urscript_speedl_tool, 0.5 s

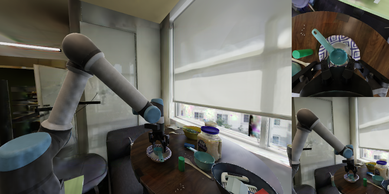R 74 355 564, 1 98 -18, -78 12 62, 58. Camera 401, 0 7 100, 100 1 0

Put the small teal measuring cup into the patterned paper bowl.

speedl(in_tool([0.006, -0.005, -0.049, 0.00, 0.00, 0.00]), a=5)
rq_move(33)
